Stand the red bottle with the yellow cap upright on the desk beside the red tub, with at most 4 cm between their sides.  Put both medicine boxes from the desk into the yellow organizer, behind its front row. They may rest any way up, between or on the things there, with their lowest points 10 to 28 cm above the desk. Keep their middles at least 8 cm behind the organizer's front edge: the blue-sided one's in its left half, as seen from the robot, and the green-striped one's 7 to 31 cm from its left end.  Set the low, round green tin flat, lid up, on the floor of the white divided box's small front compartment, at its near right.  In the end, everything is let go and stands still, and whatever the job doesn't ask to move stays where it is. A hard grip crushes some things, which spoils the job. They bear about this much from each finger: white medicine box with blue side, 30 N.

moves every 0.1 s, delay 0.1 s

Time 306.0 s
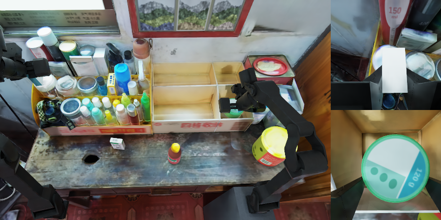C557 R582681373498595530600501503081 L375634385486580558598502522016

R500514499498500500500 L498505510
R500514498 L498505509
R500514499498500500500 L498505508
R500513499498500500500 L499506507
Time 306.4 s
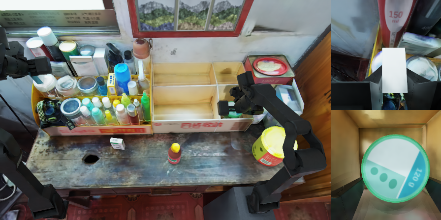C557 R582686372498596528600501503081 L374635388486580558598502522016

R500511499 L500505505
R500509499498500500500 L499506504
R500507500 L500505502
R501506500 L500505501
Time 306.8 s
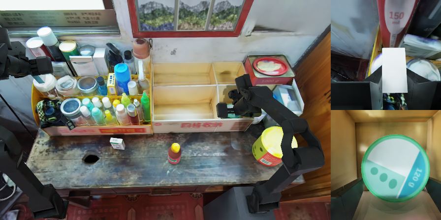C557 R582691372498597526600501503081 L374637390486580559598502522016

R500503500500500500514 L500505501500500500531
R500502499500500500505 L500503500500500500531
L500503500500500500520
hold
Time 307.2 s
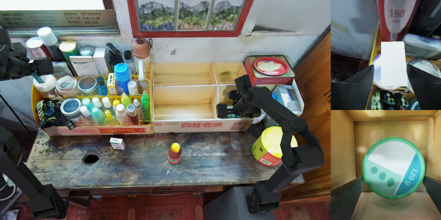C557 R582692372498597526600501503085 L374639391486580559598502522047

hold
hold
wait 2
R500495498 L501497496
R501489497 L502494492
